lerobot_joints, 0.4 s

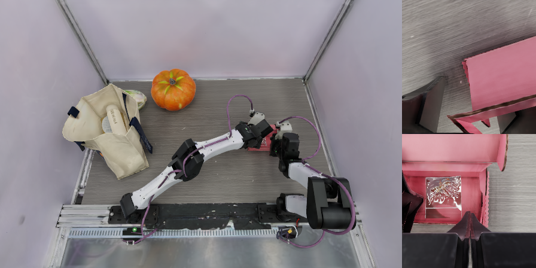R joints -2 70 16 19 -3 -1, 302 -307 40, 82 2 -57, 3 -100 0, 0. L joints -61 154 140 -45 -28 -35, 339 -197 21, 62 -18 -77, -31 -95 -3, 65. Camera -168 12 962, 50 1 -87, -1 -100 -2
{"right_j1.pos": -1.5, "right_j2.pos": 69.6, "right_j3.pos": 15.7, "right_j4.pos": 19.1, "right_j5.pos": -2.7, "right_j6.pos": -1.5, "right_grip.pos": 0, "left_j1.pos": -61.2, "left_j2.pos": 154.0, "left_j3.pos": 139.8, "left_j4.pos": -45.2, "left_j5.pos": -27.6, "left_j6.pos": -35.2, "left_grip.pos": 74}

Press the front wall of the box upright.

{"right_j1.pos": -1.3, "right_j2.pos": 69.8, "right_j3.pos": 15.6, "right_j4.pos": 19.0, "right_j5.pos": -2.4, "right_j6.pos": -1.3, "right_grip.pos": 0, "left_j1.pos": -61.3, "left_j2.pos": 153.8, "left_j3.pos": 137.9, "left_j4.pos": -44.7, "left_j5.pos": -27.7, "left_j6.pos": -34.6, "left_grip.pos": 74}
